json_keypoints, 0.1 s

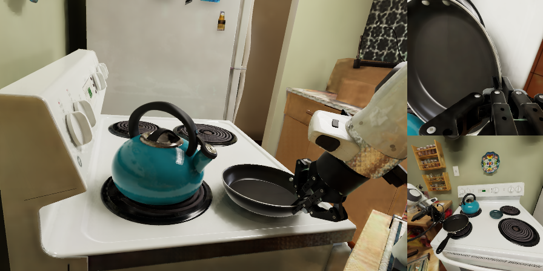R 243 307 83, 42 -20 -88, -81 35 -47, 7. Camera 111 807 370, 58 -74 -33, -75 -65 13
{"arm": {"points": [192.4, 330.2, 189.5, 254.3, 301.8, 89.8, 232.2, 311.3, 77.1]}}

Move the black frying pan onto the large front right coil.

{"arm": {"points": [184.0, 320.4, 214.7, 243.5, 293.0, 113.7, 227.2, 299.7, 104.2]}}
